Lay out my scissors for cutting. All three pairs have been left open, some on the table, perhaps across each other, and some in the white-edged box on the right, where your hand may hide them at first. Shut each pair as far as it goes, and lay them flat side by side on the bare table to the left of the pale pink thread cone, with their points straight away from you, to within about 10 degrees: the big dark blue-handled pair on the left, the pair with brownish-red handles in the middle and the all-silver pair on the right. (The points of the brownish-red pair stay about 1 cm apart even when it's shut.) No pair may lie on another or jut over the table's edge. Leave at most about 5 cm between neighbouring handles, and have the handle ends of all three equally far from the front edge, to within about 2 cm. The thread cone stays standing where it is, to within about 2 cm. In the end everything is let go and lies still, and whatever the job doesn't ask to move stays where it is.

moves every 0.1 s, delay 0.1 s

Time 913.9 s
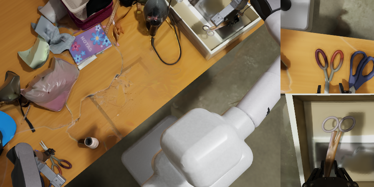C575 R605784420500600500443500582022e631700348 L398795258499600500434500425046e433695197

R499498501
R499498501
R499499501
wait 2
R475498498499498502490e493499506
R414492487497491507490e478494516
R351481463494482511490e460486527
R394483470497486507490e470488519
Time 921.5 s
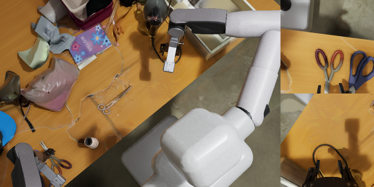C575 R533775373500600500402500520046e608685359 L398795258499600500434500425046e433695197

hold
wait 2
L505499507500503500496
L510499513500506500500
L516498522500510500500
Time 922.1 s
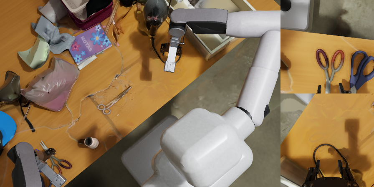C575 R533776374500600500402500520046e608685359 L400795260499600500431500428043e433695198

L520498526500513499500
L522499528500516499500
L522500527500517500500
L523500527500516500500
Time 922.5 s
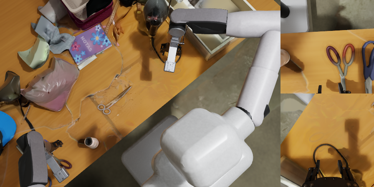C575 R533776374500600500402500520046e608685359 L407794270500600501418500443043e431694204

L524500527499516500500
L524500527499517500500e496491526
L524500527500517500500e497490527
L522499525500516500500
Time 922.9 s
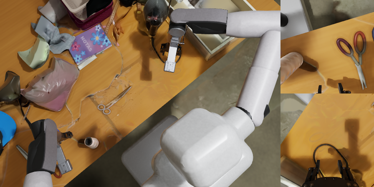C575 R533776374500600500402500520046e608685359 L418794282500600500406500466043e429692214

L524499525500516500500
L526500525500517500500
L527502524500517500500e501491529
L528503523499516500500e502488531
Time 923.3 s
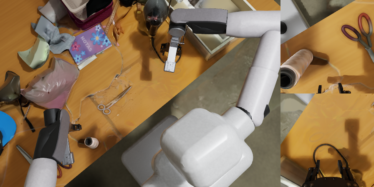C575 R533776374500600500402500520046e608685359 L427795291500600501401500486043e429690223

L526501521499516500500
L527502521500517500500
L528503521500516500500
L529503522500516500500e507491532
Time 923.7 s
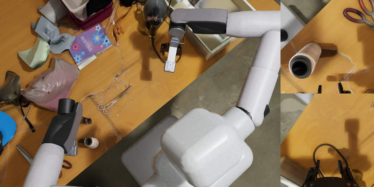C575 R533776374500600500402500520046e608685359 L437795299500600500400500509043e431687234

L528502523500517500500e509489534
L526501521499517501500
L526502522500516500500
L527502523500516500500
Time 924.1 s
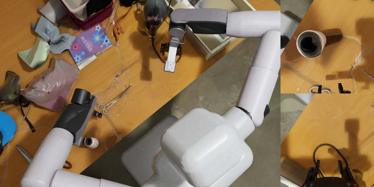C575 R533776374500600500402500520046e608685359 L448796308500600500405500532043e434685246

L527503522500516500500
L528502523500516500500
L527502523500516500500e517495531
L527502523500516500500
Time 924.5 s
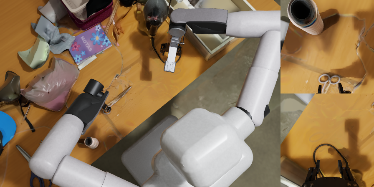C575 R533776374500600500402500520046e608685359 L459797317501600500415500552043e439684257

L524502522500516501500
L515502514500510500500
L513502511500507500500
L513502512500506501500
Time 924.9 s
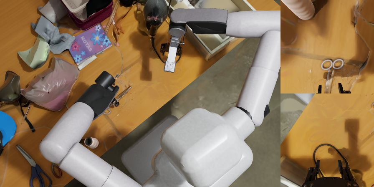C575 R533776374500600500402500520046e608685359 L466797324500600500424500565043e445683266

L516502513500507500500
L512502509500505500500
L508503507
L508505506
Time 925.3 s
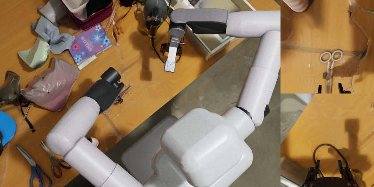C575 R533776374500600500402500520046e608685359 L470798327500600500428500570043e448684270

L508505506500501500500e501510505
L507504504e501509503
L507504504
L506503504500501499500
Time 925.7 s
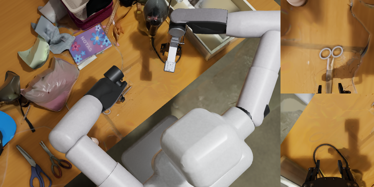C575 R533776374500600500402500520046e608685359 L473799330499600500429499570043e449686272

L507503504
L506503504
L504502502
L502501501
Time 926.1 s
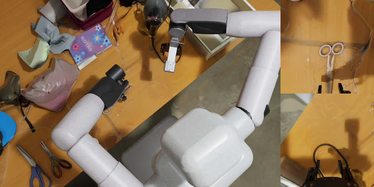C575 R533776374500600500402500520046e608685359 L474800331500600500430500571043e450688273

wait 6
L501507500
L501513500
L501514500
L499513500
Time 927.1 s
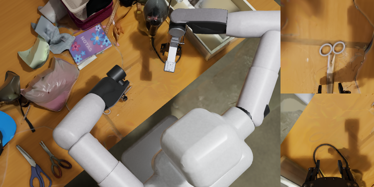C575 R533776374500600500402500520046e608685359 L475804331501600500429500571043e451690274

L498509500
L499507499
L499505500500501501491
L499504500500501501491e498509499
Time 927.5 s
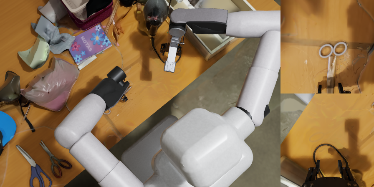C575 R533776374500600500402500520046e608685359 L475806331500600500430500571040e451692274

L499503500500500500487e497508498
L500503500500499499491
L499502500500500500468
L500502499500500500472
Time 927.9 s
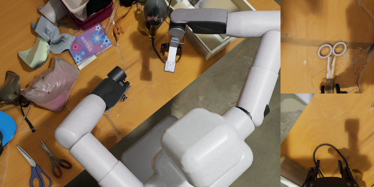C575 R533776374500600500402500520046e608685359 L475807331500600500430500571021e450694274

L500501499500500500480
L500501499500500500480
L500501499500500500480
L500495499
L500488499
L499479500
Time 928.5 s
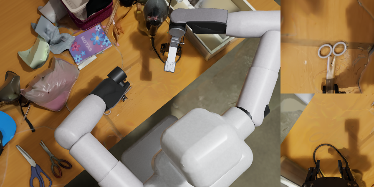C575 R533776374500600500402500520046e608685359 L475806331500600500430500571021e450692274

L498473502
L498481502
L498492502
L499498501
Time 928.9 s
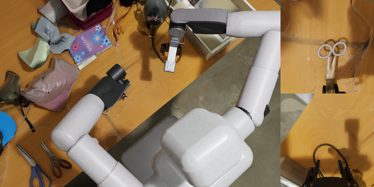C575 R533776374500600500402500520046e608685359 L475799331500600500430500571021e449688272

L499498501
L499498501
L499499501
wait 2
L493498497
L486497493
L477498488
L473498485
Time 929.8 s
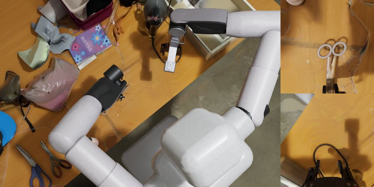C575 R533776374500600500402500520046e608685359 L470798329501600501430500571021e447687269

L470497484499498501490
L470496484499496500490
L470497484500491500490
L469497484500486501490
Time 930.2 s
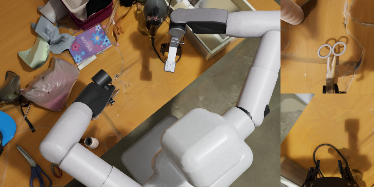C575 R533776374500600500402500520046e608685359 L458797323500600500425500566021e442684262

L470497483500483500490
L471496484500482500490e484506474
L471496484500481500490
L474497484500481499490
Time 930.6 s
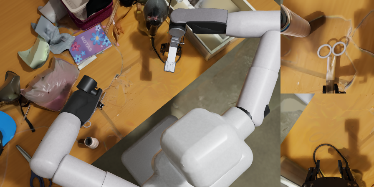C575 R533776374500600500402500520046e608685359 L446795316500600500411500545021e437686253

L472497484500481500490
L471496484500481500490
L472496484501481499490e495495481
L472495484501480500490e496492483
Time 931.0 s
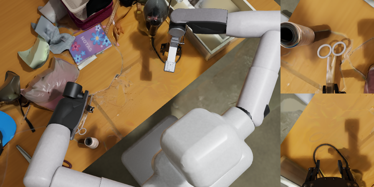C575 R533776374500600500402500520046e608685359 L436793310501600500402501519021e433687243

L469493482500481502490
L471492480499481501490
L476493477500481500490
L478494476501481500490
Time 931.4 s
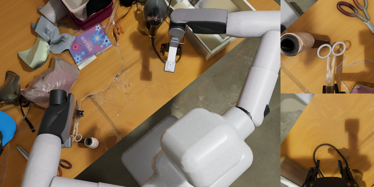C575 R533776374500600500402500520046e608685359 L425790302500600500400500491021e431685235

L482496472500481500490e498494473
L484497469499481500490e499494473
L486499468500481500490
L488502468500481500490
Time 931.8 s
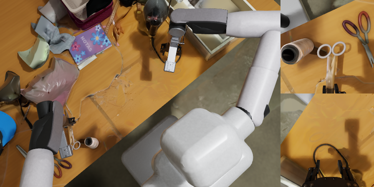C575 R533776374500600500402500520046e608685359 L418789291500600500407500463021e430685224

L490510471500481501490
L491517475500482501490e499516475
L495523481499485500490e498523482
L500527489500486499490
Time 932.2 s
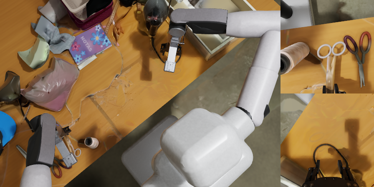C575 R533776374500600500402500520046e608685359 L414794281499600500419499441021e430687216

L501525495500490499490
L500523496499494499490
L501519498e498516500
L501516498e499516498
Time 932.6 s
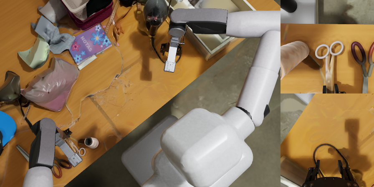C575 R533776374500600500402500520046e608685359 L414803280500600500425499433020e429692215

L502512498
L501509498
L500505500500499500527
L500502500500499501527
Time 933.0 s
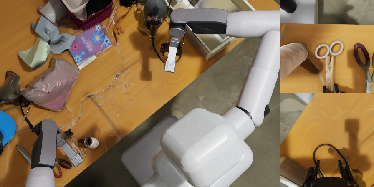C575 R533776374500600500402500520046e608685359 L414806280500600500426500433032e429696215

L500500500500500500523
L501500500500500500506
L500490500
L500481500
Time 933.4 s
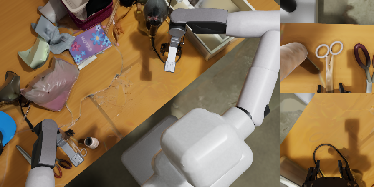C575 R533776374500600500402500520046e608685359 L415805280500600499426500432046e429695215

L499476501
L499475501
L500475501
L500475500
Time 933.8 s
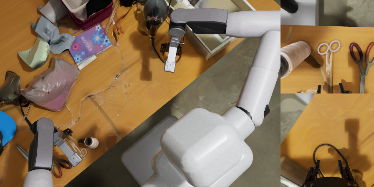C575 R533776374500600500402500520046e608685359 L415795280500600500426500432046e430692212

L499486500e501499493
L499496500
hold
L501501498
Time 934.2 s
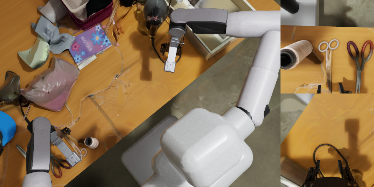C575 R533776374500600500402500520046e608685359 L414791280500600500426500432046e430692210

hold
hold
hold
hold
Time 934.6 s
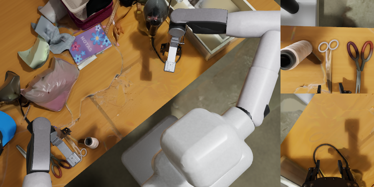C575 R533776374500600500402500520046e608685359 L415791280500600500426500432046e430692210

hold
hold
hold
hold
